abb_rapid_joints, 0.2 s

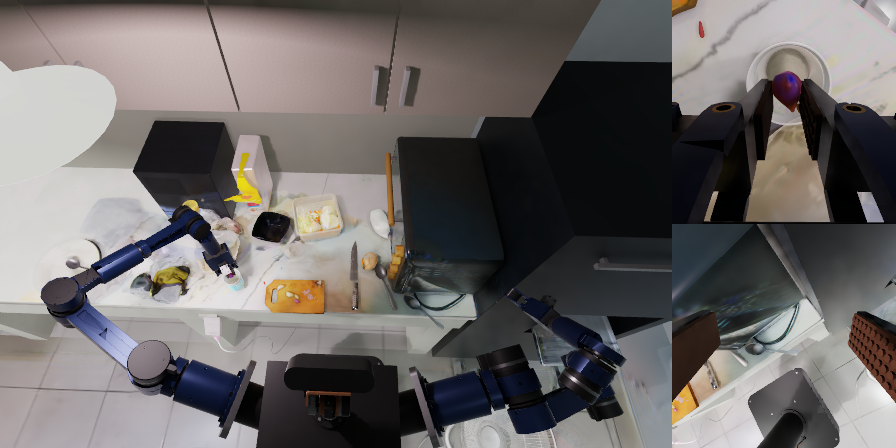R joints 99 -45 -150 -56 -146 -84, 236 -506 400, 56 -1 -83, -51 -79 -34, 75. L joints 6 17 -98 79 -73 -67, 412 409 117, 0 0 -100, -49 87 0, 17. Camera -99 -22 1343, 52 3 -86, 4 -100 -1
T_ROB_R: MoveAbsJ [99.0,-45.0,-149.9,-56.5,-145.6,-84.2], vmax, fine, tool0;
T_ROB_R: g_MoveTo 75.4;
T_ROB_L: MoveAbsJ [6.4,17.0,-98.5,78.7,-73.1,-66.7], vmax, fine, tool0;
T_ROB_L: g_MoveTo 17.3;

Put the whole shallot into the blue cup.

T_ROB_L: MoveAbsJ [7.1,17.1,-98.4,79.2,-72.5,-66.8], vmax, fine, tool0;
T_ROB_L: g_MoveTo 0.0;
